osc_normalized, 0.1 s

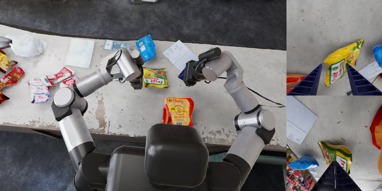R 479 -104 139, 21 31 -93, -98 6 -20, 3. L 455 93 108, 17 -15 -97, 98 8 15, 54. Camera 36 58 1116, 32 2 -95, 8 -100 1

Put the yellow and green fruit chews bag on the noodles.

[0.033, 0.020, -0.023, -0.004, 0.013, -0.005, 0.95, 0.032, 0.024, 0.002, 0.006, 0.003, 0.014, -0.04]
